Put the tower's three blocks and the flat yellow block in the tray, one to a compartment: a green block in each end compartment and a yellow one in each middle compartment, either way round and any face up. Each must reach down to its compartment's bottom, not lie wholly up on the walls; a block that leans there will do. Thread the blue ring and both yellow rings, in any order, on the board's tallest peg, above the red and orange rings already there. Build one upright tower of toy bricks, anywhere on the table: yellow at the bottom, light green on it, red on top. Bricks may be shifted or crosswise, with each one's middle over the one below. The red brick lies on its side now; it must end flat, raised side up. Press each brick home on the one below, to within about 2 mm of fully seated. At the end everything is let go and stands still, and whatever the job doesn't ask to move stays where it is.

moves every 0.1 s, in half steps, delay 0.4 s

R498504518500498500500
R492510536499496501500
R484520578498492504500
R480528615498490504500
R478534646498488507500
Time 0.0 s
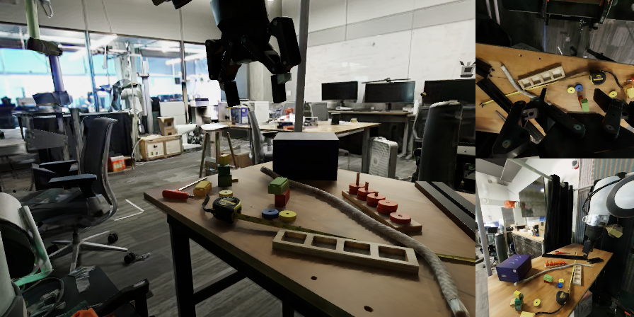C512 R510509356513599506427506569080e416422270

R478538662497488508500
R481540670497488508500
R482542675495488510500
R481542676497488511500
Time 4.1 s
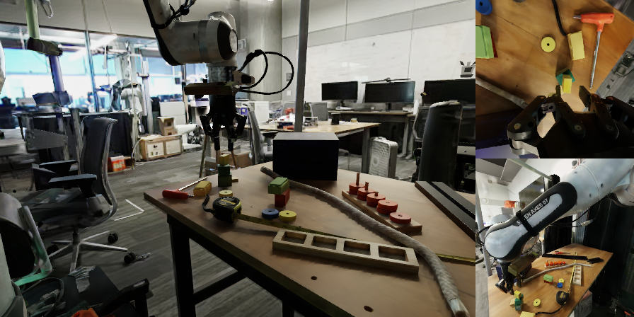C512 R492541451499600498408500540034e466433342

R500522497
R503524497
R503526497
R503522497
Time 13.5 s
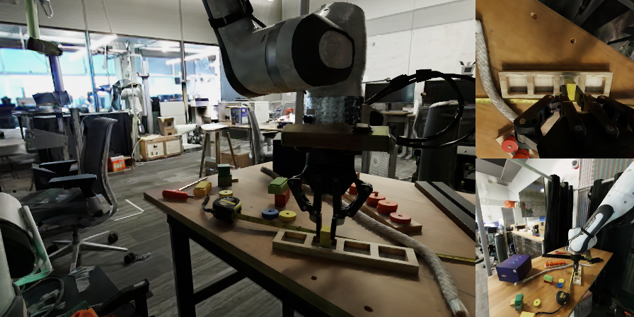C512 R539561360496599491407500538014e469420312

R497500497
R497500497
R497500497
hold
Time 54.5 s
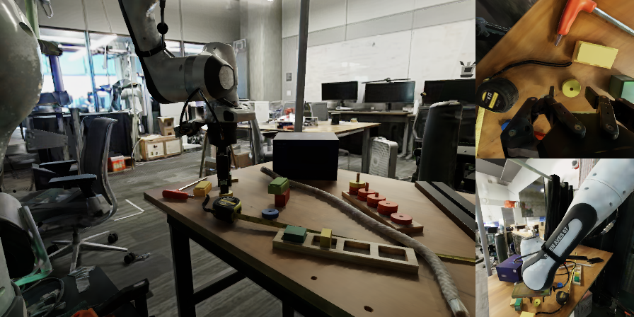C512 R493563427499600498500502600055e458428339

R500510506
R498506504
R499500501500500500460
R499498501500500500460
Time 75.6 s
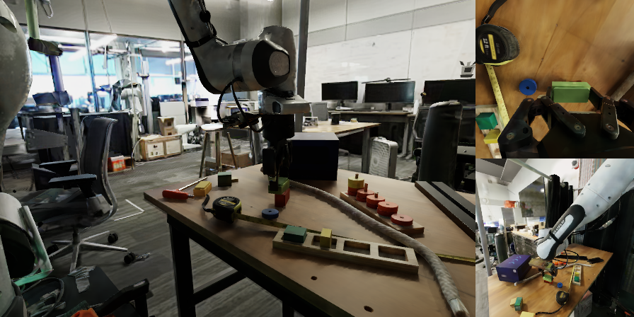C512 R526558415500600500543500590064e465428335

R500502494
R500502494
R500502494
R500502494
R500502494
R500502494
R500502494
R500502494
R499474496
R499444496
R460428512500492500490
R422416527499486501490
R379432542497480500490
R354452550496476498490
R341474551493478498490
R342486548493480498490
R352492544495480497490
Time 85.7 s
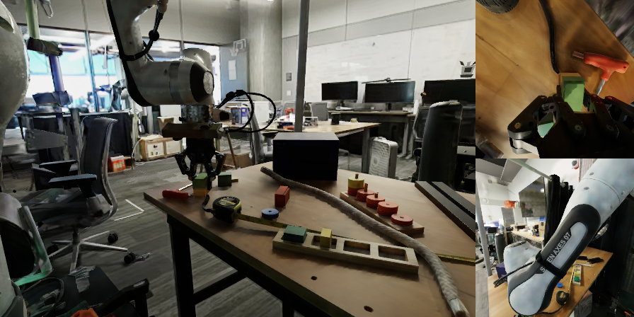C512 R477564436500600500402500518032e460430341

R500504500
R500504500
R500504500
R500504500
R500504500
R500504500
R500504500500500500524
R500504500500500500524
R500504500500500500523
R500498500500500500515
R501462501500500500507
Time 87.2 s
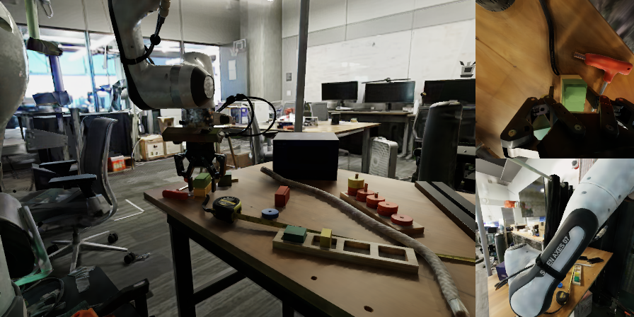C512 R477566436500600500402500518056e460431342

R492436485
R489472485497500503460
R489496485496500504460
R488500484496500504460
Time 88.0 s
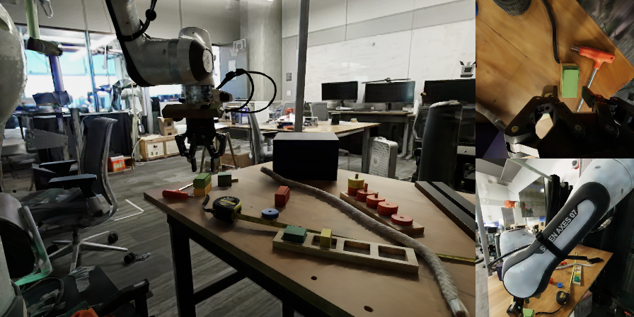C512 R478553438502600501402501518040e458426336

R493522493498500504494
R492530491
R492542488
R491554487
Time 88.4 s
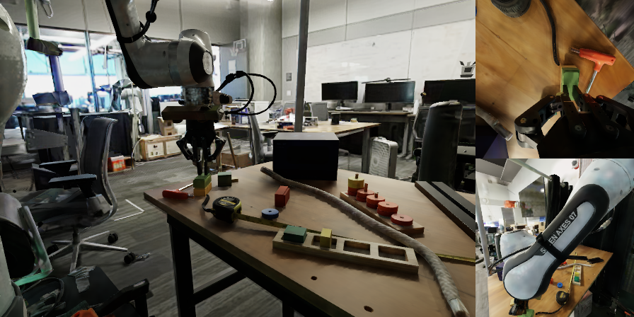C512 R478554437501600500402501518007e458427337

R491562484
R491560484
R490560482
R500500500500500500496
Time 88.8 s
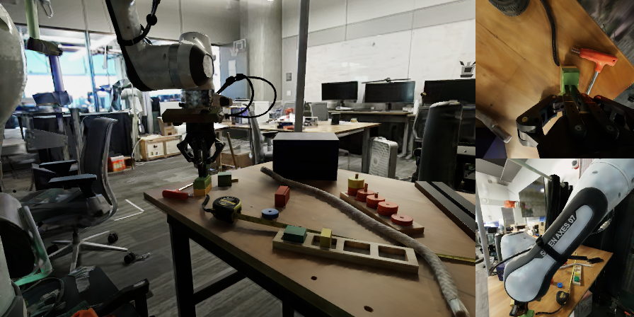C512 R478555437501600501402501518004e458427337

R500500500500500500514
R500498500
hold
R497500497500500500492
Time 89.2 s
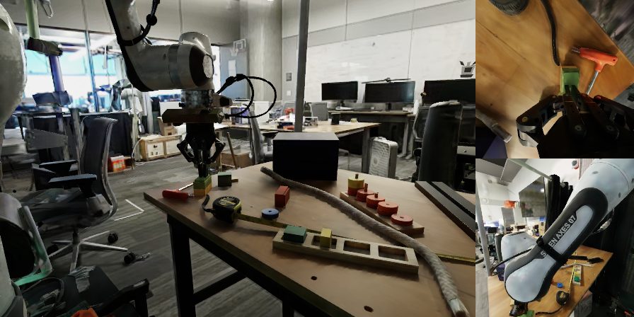C512 R478555437501600501402501518004e458427337

R496500498500500500486
R496500498500500500488
hold
hold
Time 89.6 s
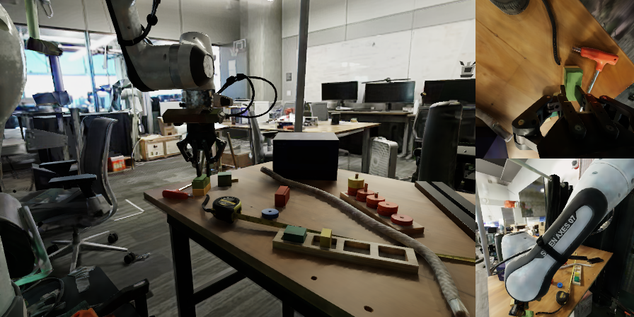C512 R478555438501600502402501518017e459427337

hold
R501472499500500500540
R504446502500502500540
R511442509499528501538
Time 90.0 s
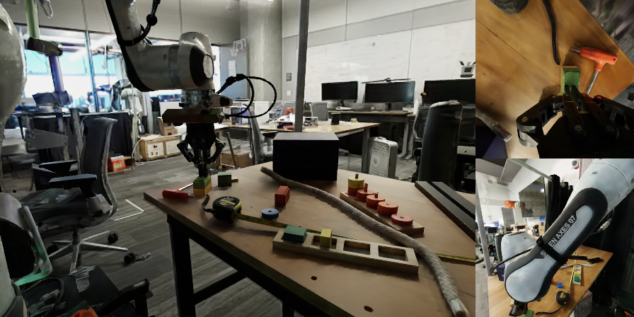C512 R478555438501600502402501518004e459427337

R516442512497554503530
R519454518497576503522
R523468522497586503514
R524476527497590503506
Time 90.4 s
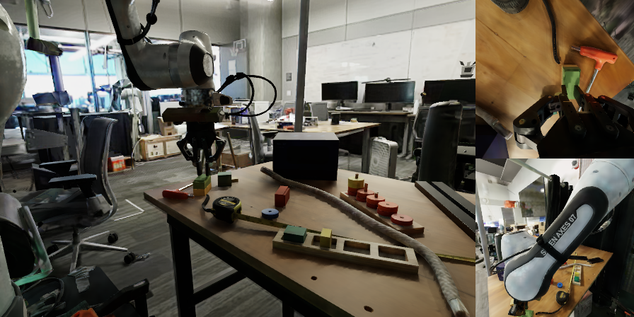C512 R478554438502600502402501519019e458427337

R521482532496592504500
R519488536497592505500
R518492538497594505500
R516494536497594505500
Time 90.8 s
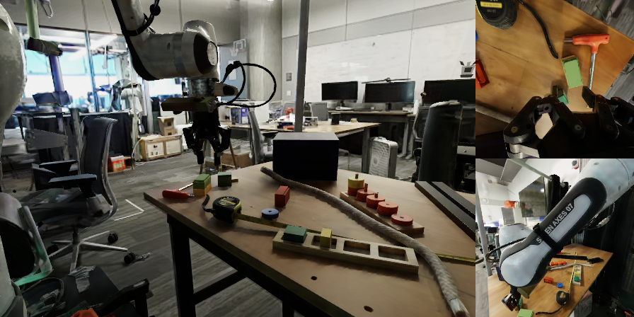C512 R482548441502600502414501550046e458426336

R515494535497594505500
R514496533497588505500
R514496533497584505500
R512514532497560503500
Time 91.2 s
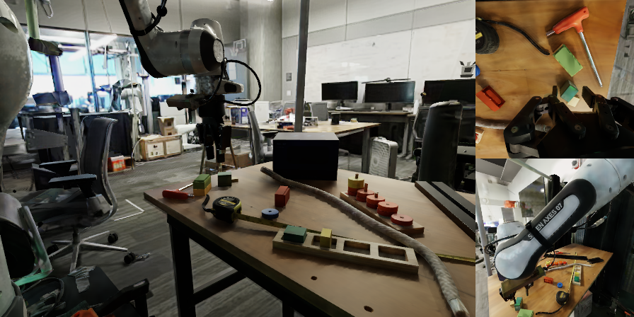C512 R486547444502600501444500583046e458428339

R512534532497536503500
R506530524497520503500
R502520520497512503500
R499504520500508503500
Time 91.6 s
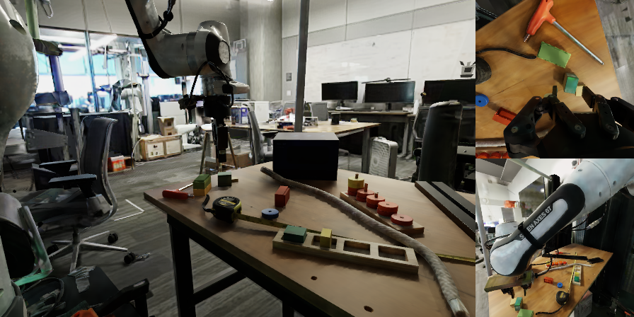C512 R490547448501600501483499598046e459431342

R496492517501508501500
R495488515501506501500
R495490512501506501500
R495492510
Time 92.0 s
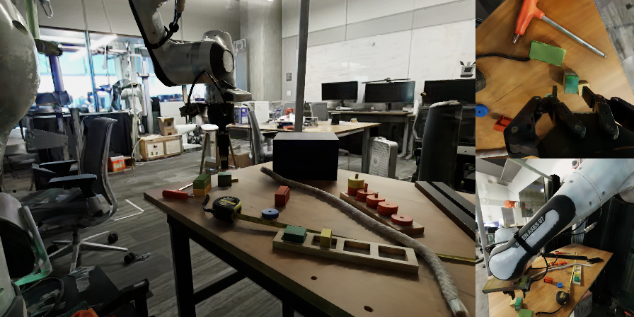C512 R492552449500600500492500600046e460434346

R496496504
hold
hold
hold
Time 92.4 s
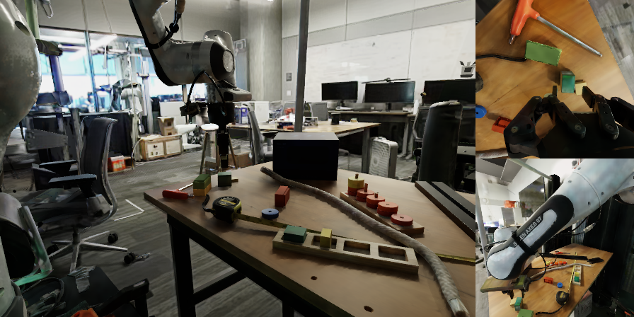C512 R491552451500600501494499600046e460434347

hold
hold
hold
hold
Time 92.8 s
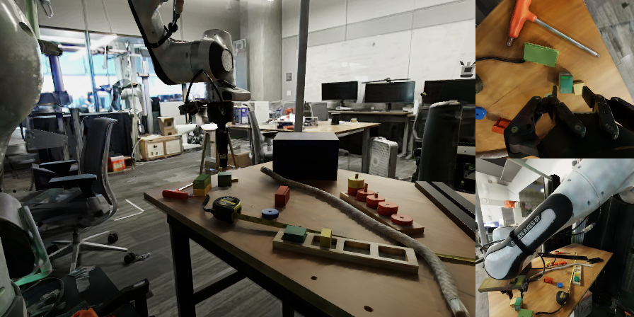C512 R491551451500600501495499600046e459434347

R500518500
R501532499
R503542500
R503534503
R505530506
R505526506
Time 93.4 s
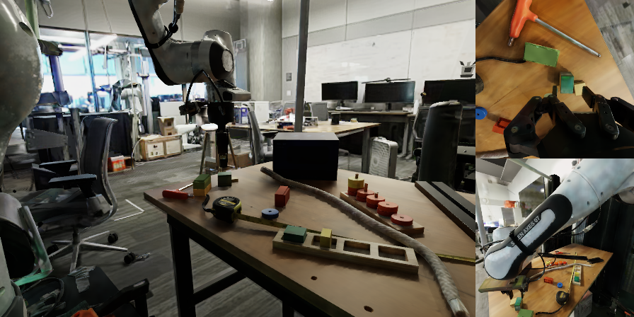C512 R491552451500600500495500600046e459435347

R504522507
R504522507
R504522507
R505522506
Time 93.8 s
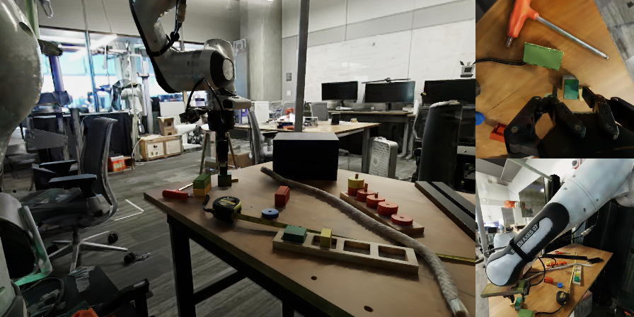C512 R491557450499600498495502600046e460437349

R505522506
R505516506
R504510504
R503504506
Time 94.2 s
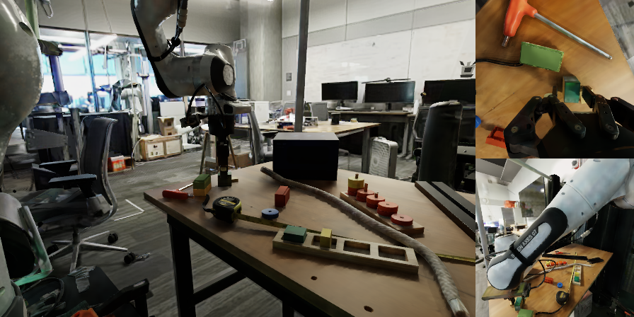C512 R491560450499600498495502600046e460438350

R503502506
R503500506
R503500506
R503502503503498500460
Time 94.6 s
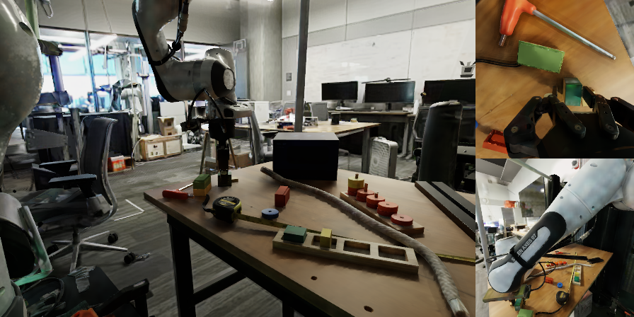C512 R491562450499600498495502600046e460439351

R501502499501498499460
R500502497500498500460
R500502497500498500466
R499502496500498500475
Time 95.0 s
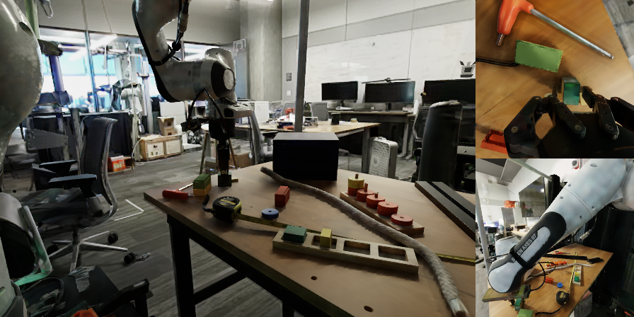C512 R491562451500600499495501600044e460439351

R500502494500498500475
R500502494500498500475
R500502494
R500502494
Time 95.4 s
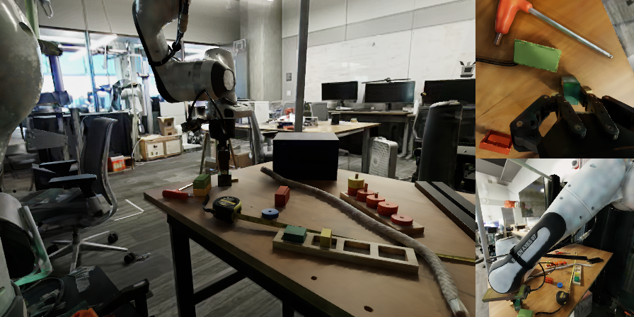C512 R491562451500600500495500600025e460439351

R500502494
R500502494
R500502494
R500502494
R500502494
R500502494
R500502494
R500502494
R500502494
R500502494
R502472493
R503442492
R522408464499504501490
R539380433498510504490
R564396389497514505490
R577422355498516507490
R582456337497518508490
R580476332497518508490
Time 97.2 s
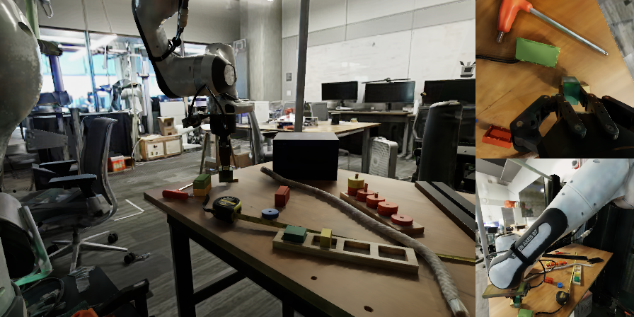C512 R493557451500600501496499600025e460437349

R578484336498516507490
R576484343503516506490
R576482348503516506490
R578482350504516504490
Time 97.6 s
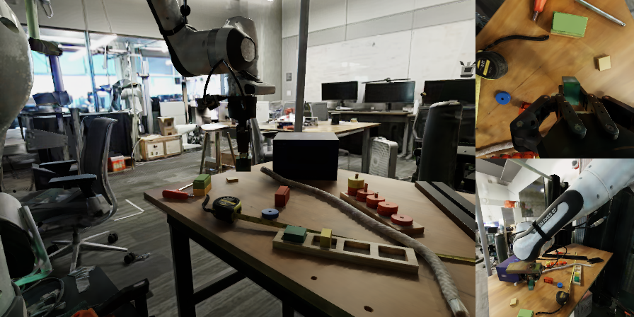C512 R507548433498600500505500600025e462428337

R577480353504516504490
R579480354504516504490
R579482357504516504490
R581482360504516504490
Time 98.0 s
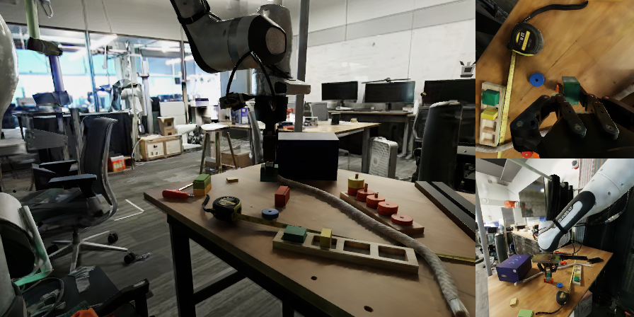C512 R522548410495600499514502599025e464423327

R583482361505516506490
R584484363505516506490
R584486363505516506490
R582486364504516504490
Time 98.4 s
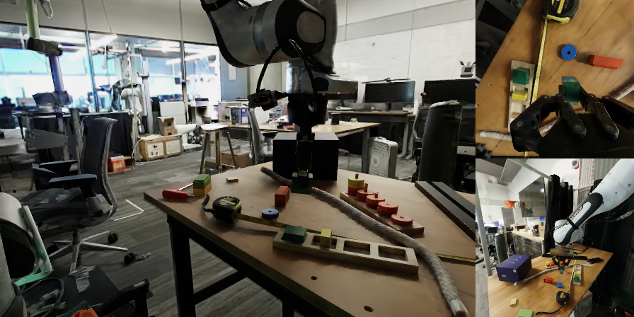C512 R536548387494600500523502597025e465420318

R569500385503514506490
R556516407503510506490
R534538445503506506490
R521558473
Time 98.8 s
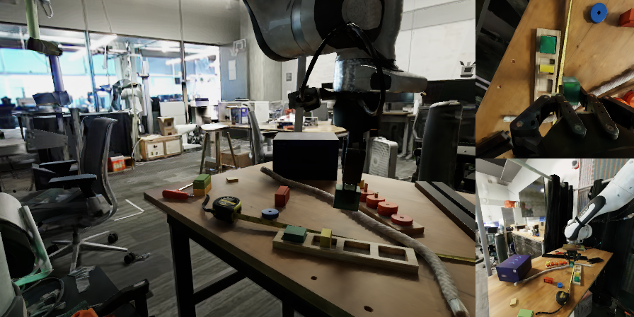C512 R551548365492600502532500595025e468419313

R514548495
R511532503
R511512506
R511498509
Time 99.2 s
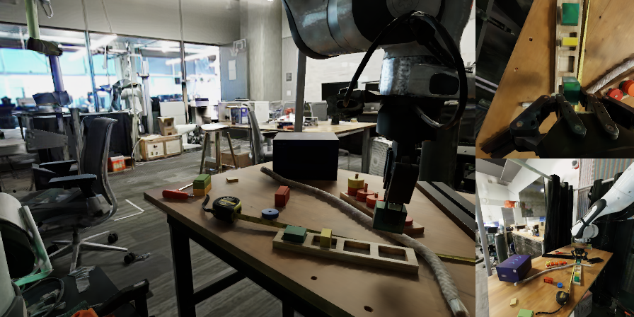C512 R559550349491600504538500593025e471420311

R511492509
R508494509
R504496504
hold
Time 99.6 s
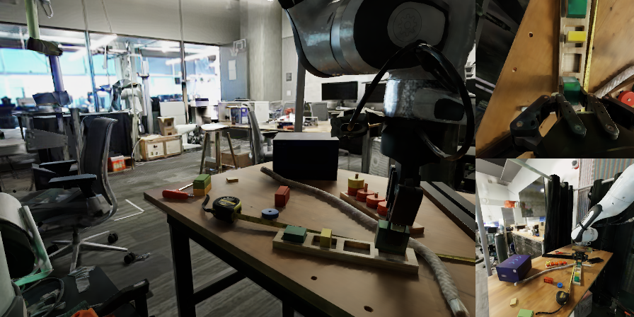C512 R559556348490599504538500593025e474422313

hold
R496502498
R496502498
hold
